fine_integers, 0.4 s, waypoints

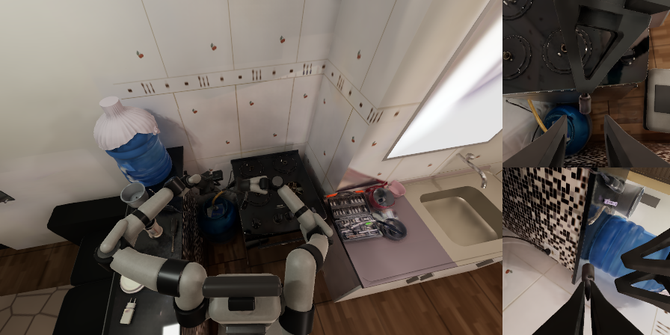R 488 89 276, 18 87 -46, -25 49 83, 5. L 480 133 297, 21 -59 -78, -98 -11 -18, 31. Camera -104 -34 1159, 63 1 -77, -2 -100 -3
48820,8882,27601,-1830,24506,14433,467,48015,13271,29689,19615,-18651,8487,3050

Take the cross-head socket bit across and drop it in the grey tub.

48806,8894,27631,-1828,24499,14435,0,48718,11584,27149,19902,-18603,8300,3202
